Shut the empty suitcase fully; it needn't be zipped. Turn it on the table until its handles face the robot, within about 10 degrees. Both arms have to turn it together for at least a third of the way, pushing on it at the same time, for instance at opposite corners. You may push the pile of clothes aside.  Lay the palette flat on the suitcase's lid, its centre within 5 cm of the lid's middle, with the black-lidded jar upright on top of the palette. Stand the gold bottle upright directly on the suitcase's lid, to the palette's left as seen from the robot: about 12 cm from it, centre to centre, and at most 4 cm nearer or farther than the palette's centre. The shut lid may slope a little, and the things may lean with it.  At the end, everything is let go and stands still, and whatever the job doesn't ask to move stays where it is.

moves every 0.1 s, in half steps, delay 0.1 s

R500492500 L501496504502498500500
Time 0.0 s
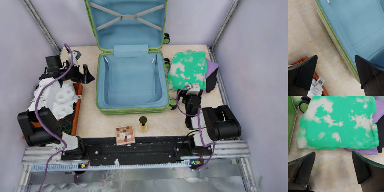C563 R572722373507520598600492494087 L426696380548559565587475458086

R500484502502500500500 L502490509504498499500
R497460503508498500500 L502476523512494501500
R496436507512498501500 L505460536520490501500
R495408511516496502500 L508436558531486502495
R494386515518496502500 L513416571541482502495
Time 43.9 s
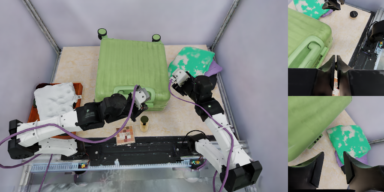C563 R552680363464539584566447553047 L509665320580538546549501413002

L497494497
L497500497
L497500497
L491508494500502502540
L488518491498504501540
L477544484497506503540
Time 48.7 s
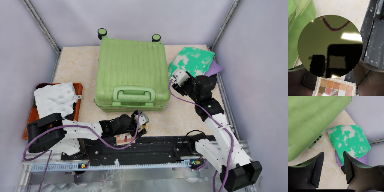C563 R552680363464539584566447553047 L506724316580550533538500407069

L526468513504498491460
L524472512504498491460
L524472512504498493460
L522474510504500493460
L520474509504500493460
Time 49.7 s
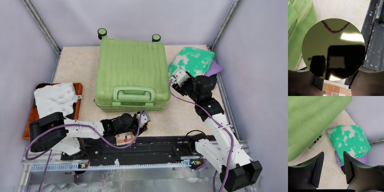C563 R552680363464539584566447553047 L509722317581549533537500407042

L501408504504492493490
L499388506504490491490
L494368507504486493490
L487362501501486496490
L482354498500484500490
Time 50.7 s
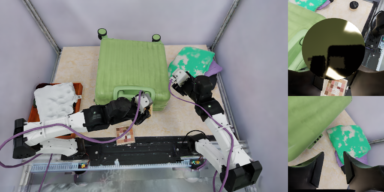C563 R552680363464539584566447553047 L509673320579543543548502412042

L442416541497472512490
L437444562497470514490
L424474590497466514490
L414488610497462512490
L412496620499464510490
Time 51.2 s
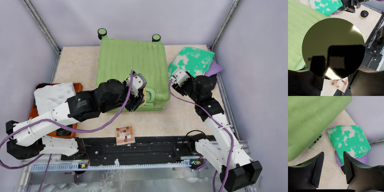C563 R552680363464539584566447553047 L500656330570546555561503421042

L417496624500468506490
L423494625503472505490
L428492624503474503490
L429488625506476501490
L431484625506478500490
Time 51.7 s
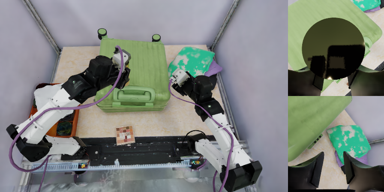C563 R552680363464539584566447553047 L482657357549551571580506440042

L437480620509478498490
L444476618511480499490
L453472604511482497490
L460468593513486497490
L468468577514488495490
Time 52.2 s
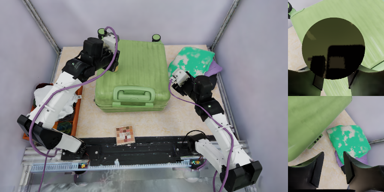C563 R552680363464539584566447553047 L467660380533554577589509456042

L476466564514490495490
L486466546514494495490
L493468535514496495490
L499468520512498495490
L500468515512500495490
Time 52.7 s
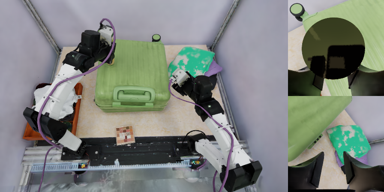C563 R552680363464539584566447553047 L462660389527553580592510462042

L501468511512500495490
L502470509512500495490
L502472509512500495490
L502470509512500495490
L502472507509500496490
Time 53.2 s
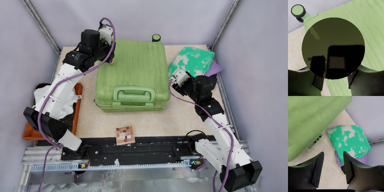C563 R552680363464539584566447553047 L462659390528552581592510462042

L501478504507500496490
L501482502505502497490
L500490500
L499494498
L501494496
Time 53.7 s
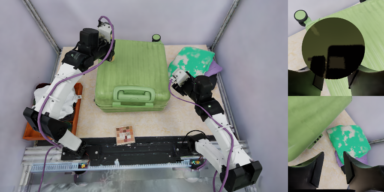C563 R552680363464539584566447553047 L462657391529549582592509462042

L501496496
L499496498
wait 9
L499502498
L499504496
L499510496
L497516495
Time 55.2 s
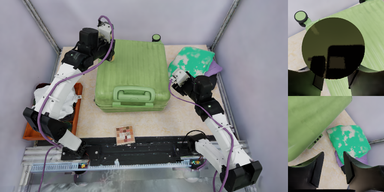C563 R552680363464539584566447553047 L462656391529549582592509462042

L498528493
L499542496
L499552498
L500554500
L501550502
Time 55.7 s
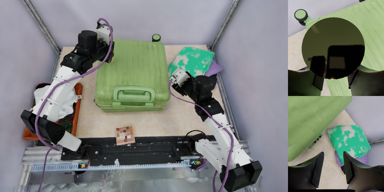C563 R552680363464539584566447553047 L462658390529548583592509462042

L502546500
L501538502
L501534502
L501530502
L501528502
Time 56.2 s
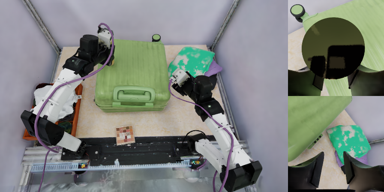C563 R552680363464539584566447553047 L461662389529549582592509462042

L500526500
L500524500
L500526500
L502526500
L501528502
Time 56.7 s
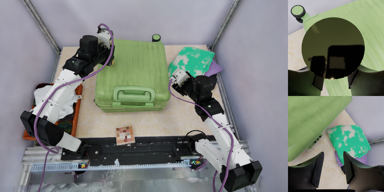C563 R552680363464539584566447553047 L461662389529548583592509462042

L501526502
L502518500
L500518498
L499518498
L499518498495500503490
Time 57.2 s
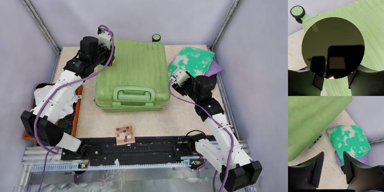C563 R552680363464539584566447553047 L462663390530546584592509462042

L499518496495500503490
L499518496495500503490
L499518496493500502490
L499516496493500502490
L499516498493498502490
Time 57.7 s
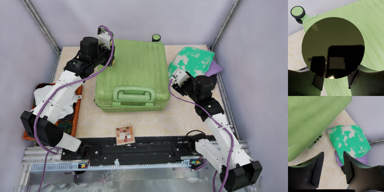C563 R552680363464539584566447553047 L462663390530546584592510462042

L499516498493498502490
L499516498493500502490
L501516496493500502490
L501514496493500502490
L499516496493500502490
L499514498495500503490
L499514498495500503490
L501514496495500503490
L499514498
L499514498
L496514499
L499512498
L499512498
L499512498
L497512497
L497512497
L497512497
L497512497
L498510500
L498508500
L498508500
L498508500
L498508500
L498506500
L500508500
L500504500498500501526
L500502500498500501526
L498502500498498501525
L504466509512500495500
L505434514523500489500
L505434514523500489500
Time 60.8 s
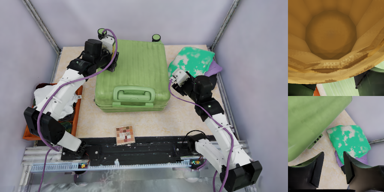C563 R552680363464539584566447553047 L461673388526558577592510461067

L504430507523500489500
L504426501523500489500
R497498497 L496414483523500489500
R494498492500498502500 L489402468523500489500
R486498482498494501500 L484386449526500488500
R483500471497492503500 L481378437526500488500
R470502455494488507500 L493392420523508489500
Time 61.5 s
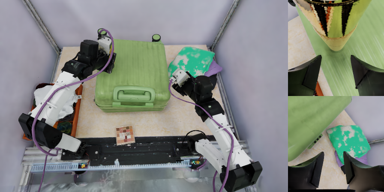C563 R552679363463539584566446553047 L458668381526558577592510462067

R459504442492484508500 L509412405518516492500
R450512430489480512500 L538444384516534496493
R448518421485478511500 L556478366511546499493
R449524417483480510500 L568504354506554501490
R451526417481480510500 L576510354504558501494
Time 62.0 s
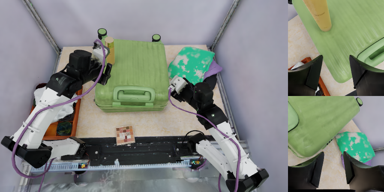C563 R543676351450535579561449561047 L459661359535557574585512449060

R453532424481482510500 L576512360504558499491
R461538433482486508500 L573516364505556497494
R466542440484490506500 L564528376503550497493
R466540446486492505500 L559536387503542495500
R469544459491494504500 L548550409503530495500
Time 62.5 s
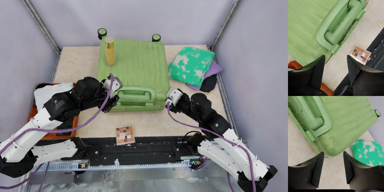C563 R533679337435536567552456573047 L471670329555565552559514420049

R473548468493498504500 L542560422504522493500
R476550480497500505500 L537570441503514488500
R473540485500500508500 L538572454504508483500
R470532488504500509500 L542572463505502479500
R466530489505500512500 L549572463504502476500
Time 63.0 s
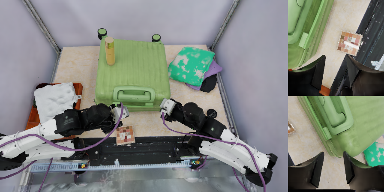C563 R527690329431540560545459579047 L472693311555574538541516410048

R464530489505498512500 L552572464502502476500
R465528491505498514500 L555572462502500474500
R465526491505498514500 L557570463501500471500
R464524489505498514500 L561570462501500471500
R460526486505498514500 L560548474500496469500
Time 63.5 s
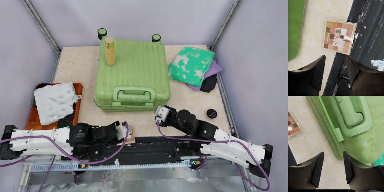C563 R521699325427538556541459581047 L471717300552578534533518407048

R460528488505498514500 L562528485500494467500
R463528491503498513500 L561508497500492467500
R465526491503498513500 L557500502500494467500
R469516492503500513500 L555498502500494467500
R469512492503498513500 L553498501500496467500
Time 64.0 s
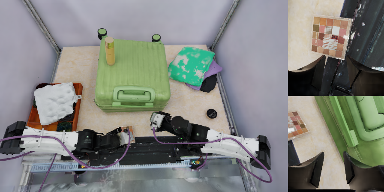C563 R515708322423536553537458583047 L472728297552578534533518407048

R473506493503500513500 L549500502499496471500
R478504497503502513500 L549498502499496471500
R483500496501502511500 L549492502499498471500
R488496499501502511500 L547488502499498471500
R491494502500504508500 L547482502499498471500
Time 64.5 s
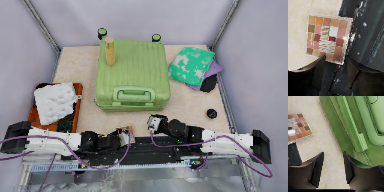C563 R511711320421533551536458583047 L473734297553578534534517407048

R496496501500504508500 L548480500501498473500
R496498501499504506500 L545478501500498475500
L541476500500498475500
L541474502500498475500
L539474502500498475500
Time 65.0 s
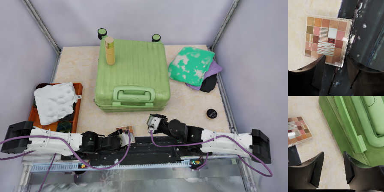C563 R510710321420531552538458583047 L474735297554577534534517407048

L539474502500498475500
L537474501500498477500
L532476502499498479500
L527480501500498484500
L518486501499498489500
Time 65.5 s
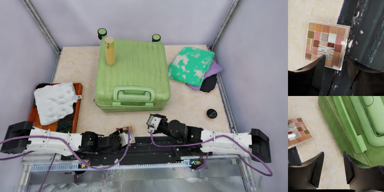C563 R510710321420530553539459582047 L477733298559573534536514408048

L510494501
hold
hold
hold
hold
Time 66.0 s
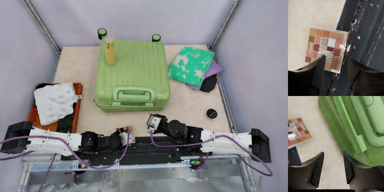C563 R510710321420530553539459582047 L479732298562570534537513408048

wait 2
L500504500
L502508500
L502510500500498500500
L506512501
L508514502500496498500
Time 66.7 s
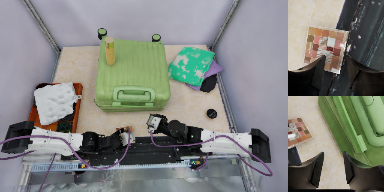C563 R510710321420530553539459582047 L479733298561571534537513408048

L504516507
L504512509
L502506517
L497506522
L494506525501502502500
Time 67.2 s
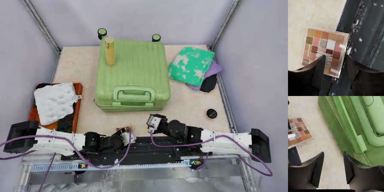C563 R510710321420530553539459582047 L480735299561571536539512409048

L492506523499508504500
L492508523499512504500
L493506521499514504500
L493506519500516502500
L494506517500516502500
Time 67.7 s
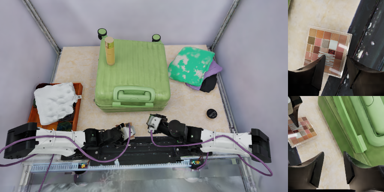C563 R510710321420530553539459582047 L479735305560571536541512409048

L494506517499516504500
L492506516499516504500
L494506517499516504500
L494506517499516504500
L494506517499516504500
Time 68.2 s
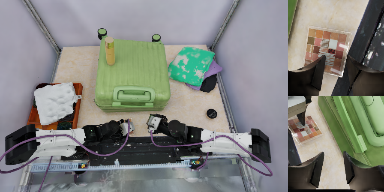C563 R510710321420530553539459582047 L478735311561571534538512408048

L494506515499516504500
L494506517499516506500
L494506517499516506500
L492506516496516507500
L492506516496514507500
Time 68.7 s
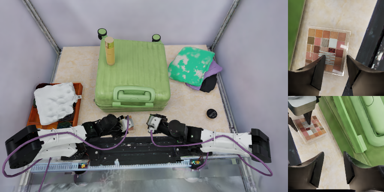C563 R510710321420530553539459582047 L477735316563571532534513407048

L492506516496514507500
L492506516496514507500
L490506516496514507500
L490506516494514507500
L491506510498518508500
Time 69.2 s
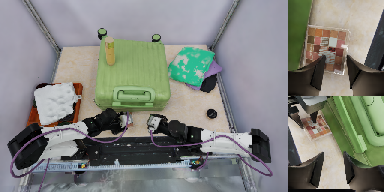C563 R510710321420530553539459582047 L476735321564571529530512405048

L491506512502518509500
L491504510512520511500
L492502506519522515500
L493502504523524516500
L495498503527526517500
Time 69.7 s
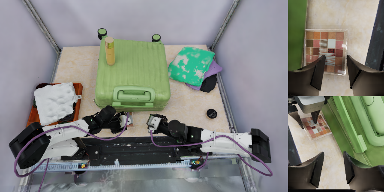C563 R510710321420530553539459582047 L477735321566572523519514403048

L497498503525522515500
L500496502522520512500
L497496503516514508500
L495496503513510507500
L495498503509506506500
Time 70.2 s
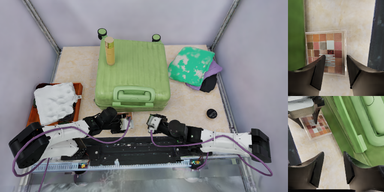C563 R510710321420530553539459583047 L477735321564573524508524403048

L495498503507506506500
L495498503507504506500
L495498503507504506500
L495498503505502503500
L495498503
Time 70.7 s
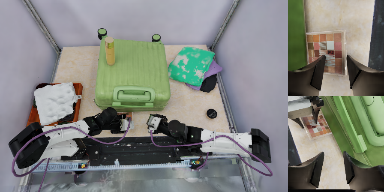C563 R510710321420530553539459583047 L477735321564573524506527404048

hold
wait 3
L500500502
L499500506
L496500509
L495500513
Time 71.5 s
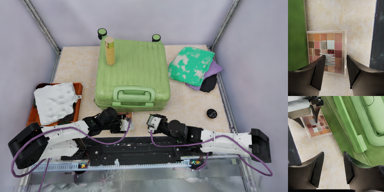C563 R510710321420530553539459583047 L476735322563573525505529404048

L494502517
L493502519
R498502500505498497500 L493500519
R496504501507496496500 L493500519
R489508501517492490500 L495500521505498503500
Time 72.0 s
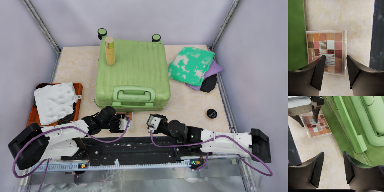C563 R510710320420531552539459583047 L476735322565573522504526403048

R483510504526490488500 L494498523505496503500
R472506505537486485500 L494496523505496503500
R465500510543484484500 L494492523505496503500
R463490515549484487500 L494488523505496503495
R460484519552484490500 L494482523505496503495
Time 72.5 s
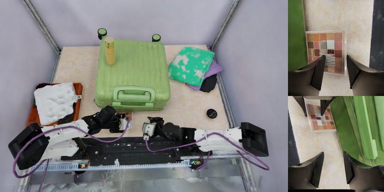C563 R507718319421537548522443579047 L475735322565573521503526403047

R460480521554484491500 L498476524506494501494
R458476520556482491500 L499468527508494500500
R458472518553484495500 L503458530509494496495
R458470518550486498500 L506450533510494494500
R459474514543488502500 L510446535510494492494
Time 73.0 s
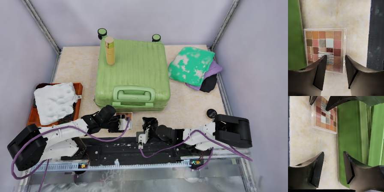C563 R502725321421539547499422563047 L473734320561577519501523403041

R461478515536492505500 L513442538512494493500
R466478514526496511500 L513440540512494493494
R466476512519498513500 L514438545513494491500
R468472513514500518500 L512442544513494491495
R468472511510502519500 L509448546513494491500
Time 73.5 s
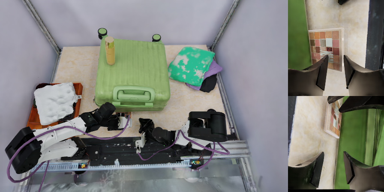C563 R498730321420538546488414550047 L474729321561577518502522402034

R468472511508504518500 L512452544515496491500
R471470509508504518500 L514456545517496492500
R471466509506504518500 L514460543517496492500
R472464512505504520500 L514464543517496492500
R474462512506504518500 L514466541517496492500
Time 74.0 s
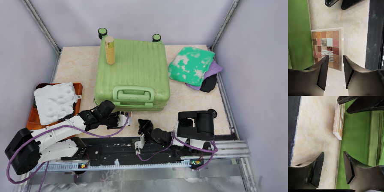C563 R497732321420537546488413548047 L473726322561577517502521402032

R474464512504504517500 L514466541517496490500
R476466513504504516500 L514466541517494490500
R477466511504504516500 L515468539517496492500
R481470510503504513500 L514472536517496492500
R490480508502504509500 L514474534517496492500
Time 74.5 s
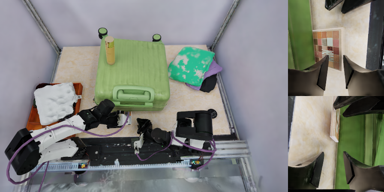C563 R495729322418532547493412547047 L473725323561577518502521402032

R497492505 L515478533517496492500
R499496504 L513478530515498491500
L513480530514498493500
L514480528514498493500
L514480526514498493500
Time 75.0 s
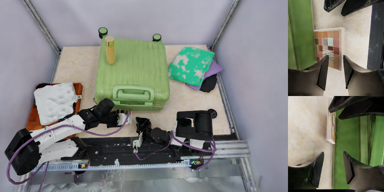C563 R494728322418529549496412546047 L473724324561577519503522402032

L515482524512498493500
L513482524512498493500
L513484522512498493500
L513484522512498495500
L512486519510498494500
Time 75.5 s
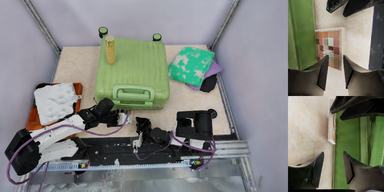C563 R494728322418529549496412546047 L473724324562576520503523403032

L512486517510498494500
L512488517510498494500
L512488517510498494500
L512488517510498494500
L512488517510498494500
L510488517507498496500
L511488515507498496500
L509490513507498496500
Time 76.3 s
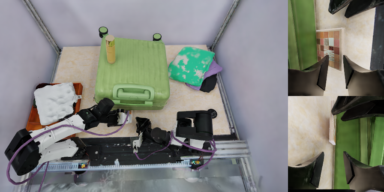C563 R493727322418529549496412546047 L474723325562575521503525403032

L508492510505498495500
L508492510505498497500
L506494508
L505496505
L505498503
